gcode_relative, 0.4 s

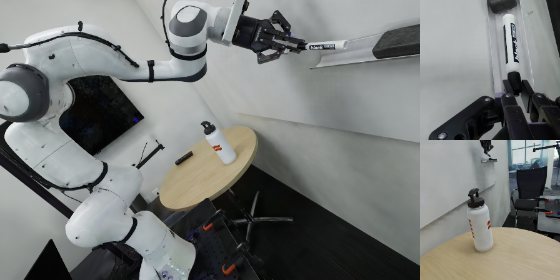R 650 -147 463, 46 -55 -70, -79 9 -60, 17. Camera 261 -606 593, 13 92 -36, 77 -32 -55

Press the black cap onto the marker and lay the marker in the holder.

G91 G1 X8.2 Y-12.6 Z-8.9 A-1.0 B-4.0 C-1.7 S0.3
